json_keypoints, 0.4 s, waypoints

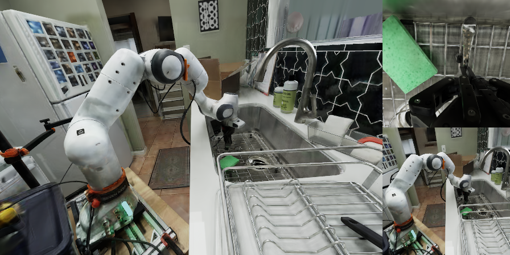R 633 -84 63, -9 7 -99, 70 72 -1, 6. Camera -49 -552 626, 59 68 -44, 70 -70 -12
{"arm": {"points": [644.3, -92.8, 182.0, 624.1, -93.4, 63.0, 642.2, -74.8, 62.7]}}

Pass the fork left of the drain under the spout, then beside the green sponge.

{"arm": {"points": [649.1, -92.9, 176.8, 632.8, -90.7, 57.5, 646.8, -76.3, 57.5]}}
